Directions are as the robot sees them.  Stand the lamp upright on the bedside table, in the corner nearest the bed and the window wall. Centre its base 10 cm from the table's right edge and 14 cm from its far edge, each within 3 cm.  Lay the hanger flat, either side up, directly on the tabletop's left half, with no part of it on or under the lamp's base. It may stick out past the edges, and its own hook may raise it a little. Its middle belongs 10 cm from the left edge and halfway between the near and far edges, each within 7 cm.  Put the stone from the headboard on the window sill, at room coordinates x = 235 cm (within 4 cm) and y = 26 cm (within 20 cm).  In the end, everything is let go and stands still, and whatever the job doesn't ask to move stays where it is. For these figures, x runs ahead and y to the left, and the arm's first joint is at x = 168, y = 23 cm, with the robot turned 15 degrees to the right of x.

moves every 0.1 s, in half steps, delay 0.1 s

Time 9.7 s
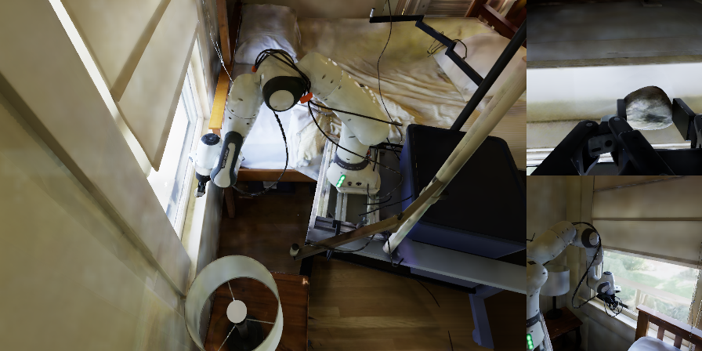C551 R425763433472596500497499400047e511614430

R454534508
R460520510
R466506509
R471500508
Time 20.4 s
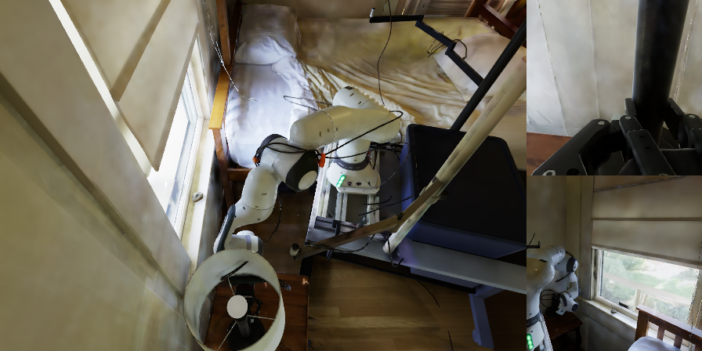C551 R482781292502525403400501499032e518657389

R492504507
R492502517
R492500541
R493498562
R497494590
R503492610
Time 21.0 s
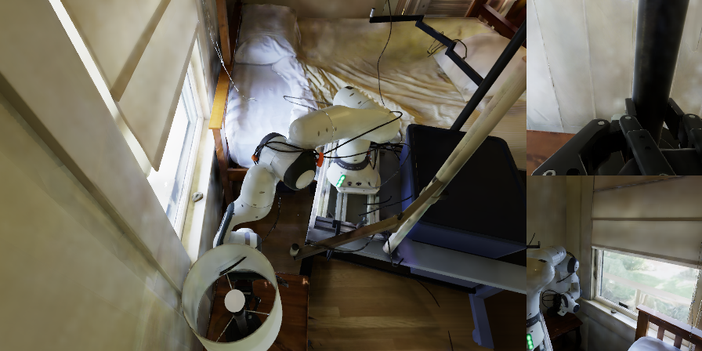C551 R479782297500523403400501501032e517657391

R507486620
R511480626503494502490
R512478624503494502490
R516476622503492502490
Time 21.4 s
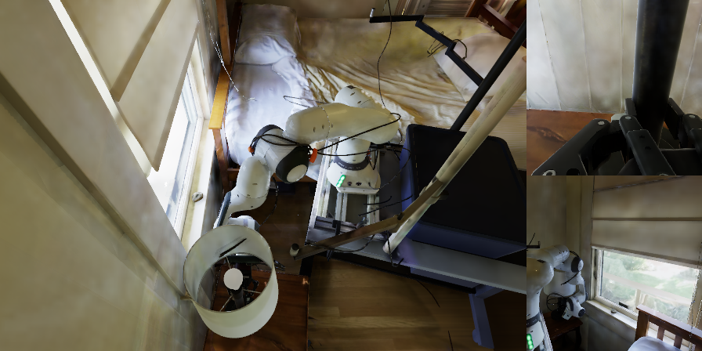C551 R477783314498523403400501503032e513656397

R518478609503492500490
R520480597503492500490e477462550
R522484577503492500490e482470544
R523484562502492501490
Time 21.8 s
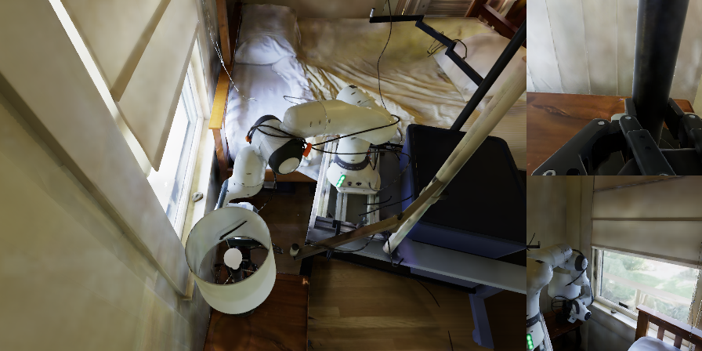C551 R476783330497524403400501503032e510653404

R522486544502492501490
R523488532502490501490
R524498518502490501490
R524510511502490501490
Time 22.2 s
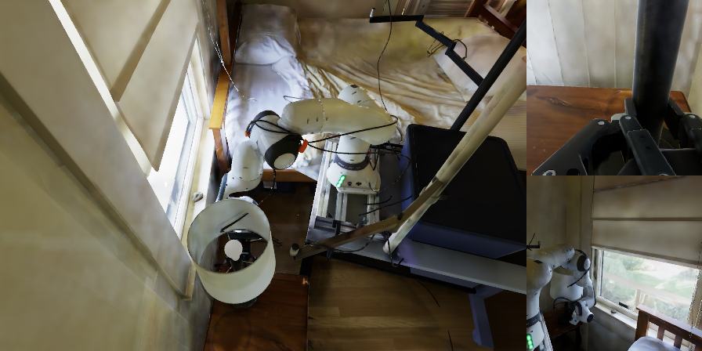C551 R475784337497524403400500504032e508653409

R524518505500490500490
R524528505500490500490
R519532504500490500490
R518534503499490502490
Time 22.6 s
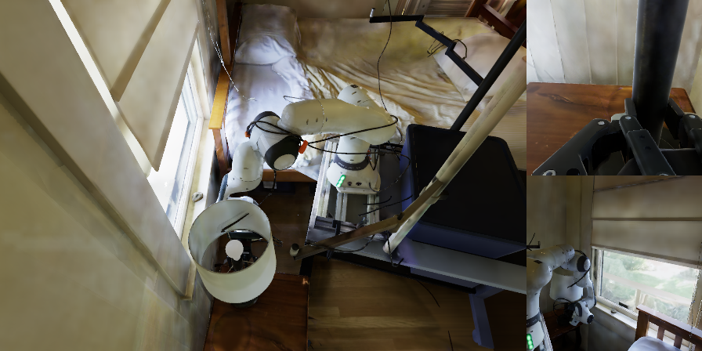C551 R476786337497524403400501503032e508654409

R515532504499490502490
R513528502499490502490
R513520502500490503490
R514514505502490501490
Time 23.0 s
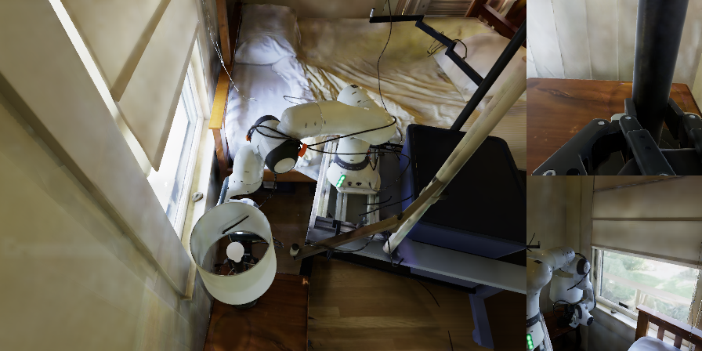C551 R477789337497523403400501503032e509658409

R514514505502492501490
R515514506503492500490
R515514506503492500490
R515514506503492500490
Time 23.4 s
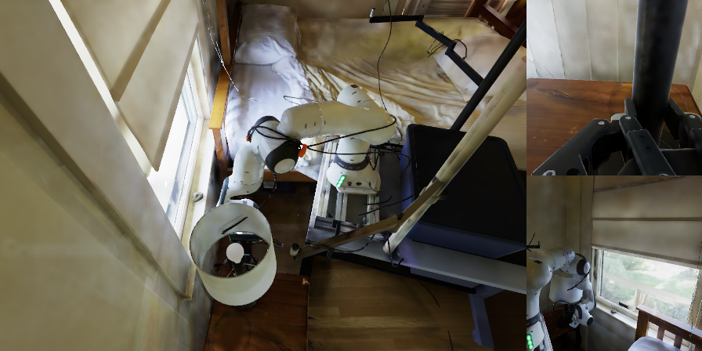C551 R477789337497523403400500503032e509659409

R514514505503492500490
R512514507
R510512507
R507512508
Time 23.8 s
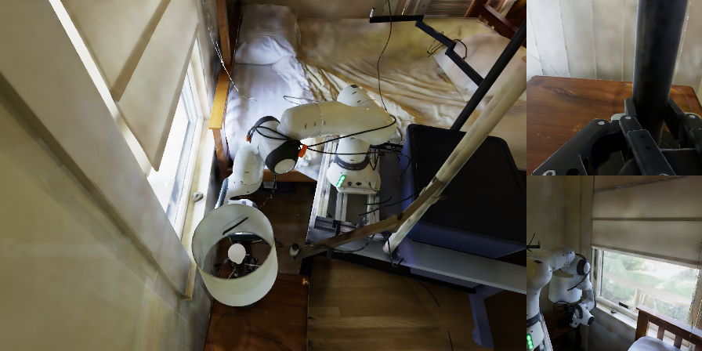C551 R477789337501523403400499499032e509659409

R507512508
R506512509
R504506505504502498540
R502498501504500498540
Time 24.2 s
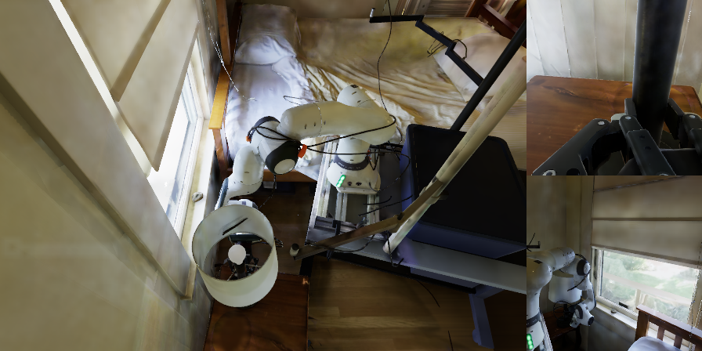C551 R478789337501523403400499499032e509659409

R501498508503500500540
R501502518506500499540
R500502543506502499540
R502500564506502499532
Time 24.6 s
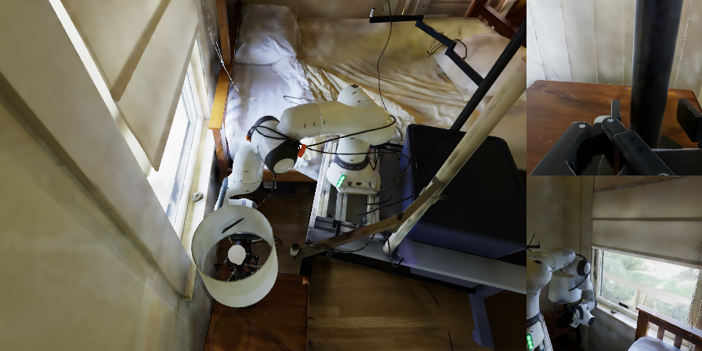C551 R477788338501520402400500499060e508659410

R502488597507500500523
R503478622509500502514
R507458645512496504505
R511442658516494509500e483406560
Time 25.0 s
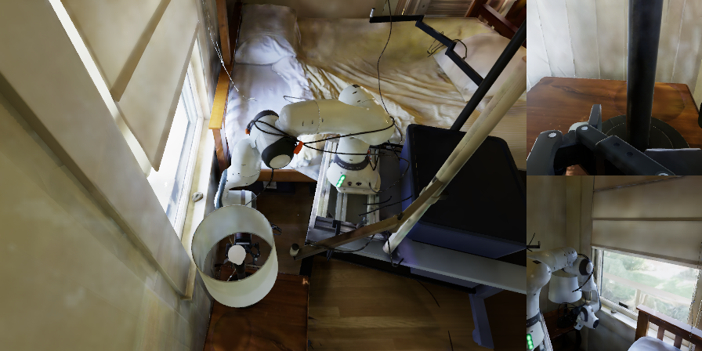C551 R477786351502519402400501498088e507657416

R519424662519490514500e488382553
R524410658524486518500
R530400650526482522500
R536394642529478524500
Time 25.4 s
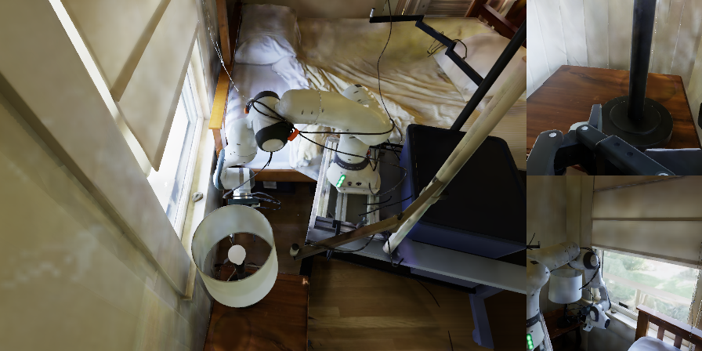C551 R479776377507525403400498492088e505645425

R541390636531476526500
R543388632531474528500
R544388631531474528500e546346509
R546390629530472530500e553350510
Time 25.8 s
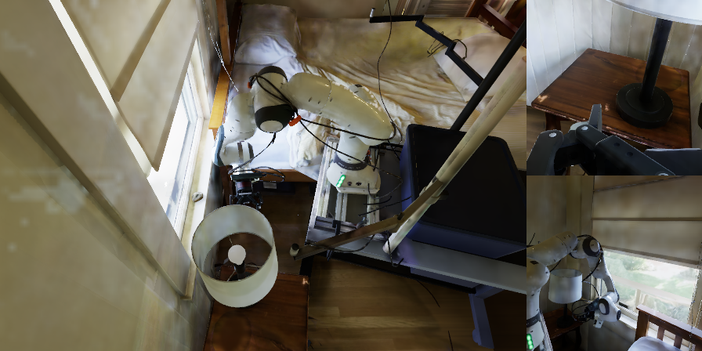C551 R484761400516536408403491479088e507627429

R544394631530472533500
R539400634531474536500
R538408639530474537500
R537414640528474536500
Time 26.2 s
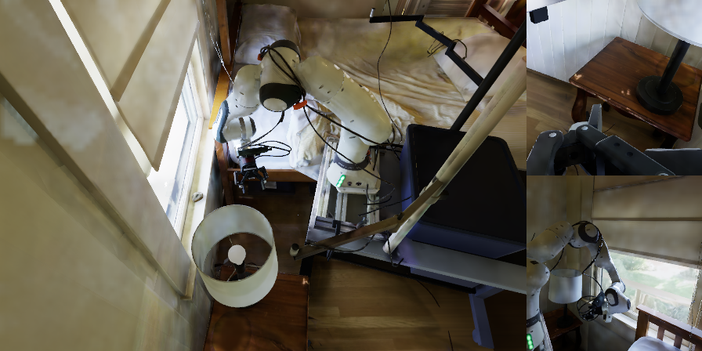C551 R492744422524547415408484465088e513610433

R538424643527474538500
R538430646524474538500e570408533
R537438650524476538500e568418539
R535442654521476538500
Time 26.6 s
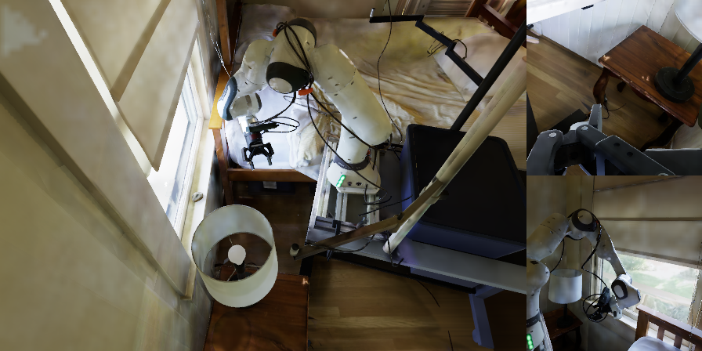C551 R499733442528556422414478453088e520598437

R533444657520478540500
R533446660520478540500
R533450660521478538500
R532452661521476538500
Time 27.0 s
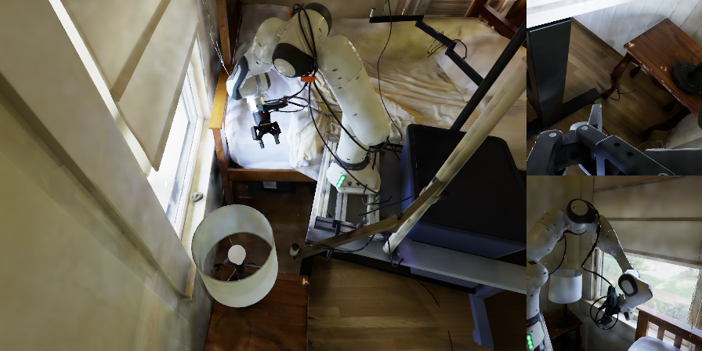C551 R511722469529565429424470442088e528590445

R531452663521474538500e563456542
R530450667524474538500e562460544
R530448670524474538500
R531446673526474539500
